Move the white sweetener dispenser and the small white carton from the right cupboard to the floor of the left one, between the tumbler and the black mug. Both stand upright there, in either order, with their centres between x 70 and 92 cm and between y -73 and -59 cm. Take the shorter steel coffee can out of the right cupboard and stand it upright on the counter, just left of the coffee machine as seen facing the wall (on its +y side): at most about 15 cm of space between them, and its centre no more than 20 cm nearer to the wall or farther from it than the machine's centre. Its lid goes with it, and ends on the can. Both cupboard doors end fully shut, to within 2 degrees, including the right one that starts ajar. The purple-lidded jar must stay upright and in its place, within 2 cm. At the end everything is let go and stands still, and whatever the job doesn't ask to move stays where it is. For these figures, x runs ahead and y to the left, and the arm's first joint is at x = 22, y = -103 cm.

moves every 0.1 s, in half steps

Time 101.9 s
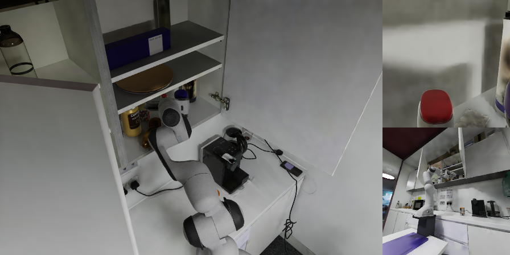C540 R473696538486536592599504514011e520727394

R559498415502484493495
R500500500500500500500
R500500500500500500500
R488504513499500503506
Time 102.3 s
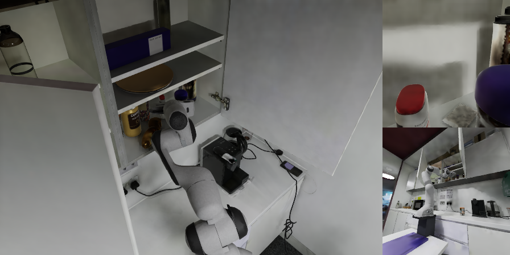C540 R477696534484536592599502517008e522728388

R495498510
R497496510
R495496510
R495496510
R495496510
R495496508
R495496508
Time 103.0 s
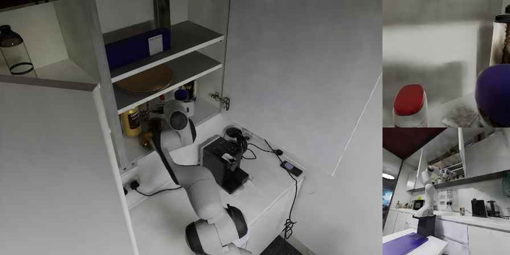C540 R477696534484536592599502517008e522727389

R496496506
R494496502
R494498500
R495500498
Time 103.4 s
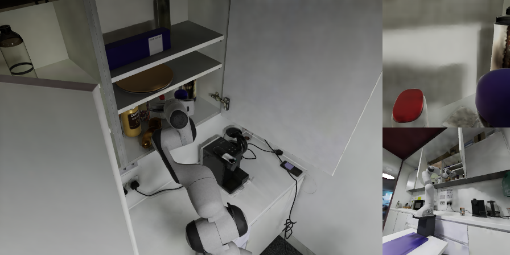C540 R477695535483536592598503517008e522727390

R495502498
hold
hold
hold
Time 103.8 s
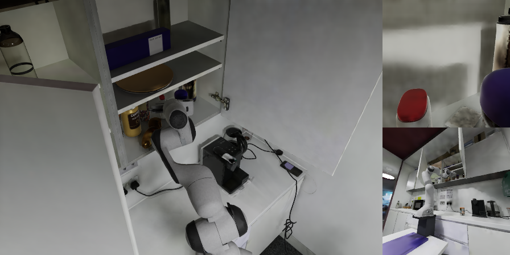C540 R476695535482536592598504517008e522727390

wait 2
R494504496499506498500
R487508492499510498500
R476514492497516497540
R472516493497520497540
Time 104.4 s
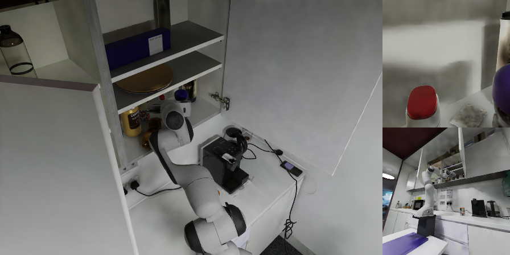C540 R472697535484536592599505515033e521727391

R474516503496522495533
R479516512498520494511
R487512524498516494500
R493510532498512494500
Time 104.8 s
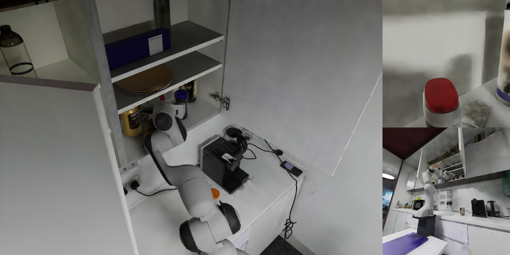C540 R468699537492537592600505507053e517728392

R498504529499508496500
R498502530499506496500
R498500530
R498500524
